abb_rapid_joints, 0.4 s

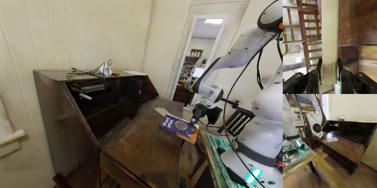R joints -49 4 -9 -161 50 104 -79, 241 -50 91, 34 85 -41, -15 -38 -91, 30. Camera 391 488 385, 32 -89 -32, -91 -38 17
MoveAbsJ [-49.3,3.6,-9.1,-161.4,49.9,104.0,-78.5], vmax, fine, tool0;
g_MoveTo 29.9;

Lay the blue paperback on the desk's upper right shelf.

MoveAbsJ [-50.9,7.8,-12.5,-154.2,51.9,99.3,-77.8], vmax, fine, tool0;
g_MoveTo 0.0;
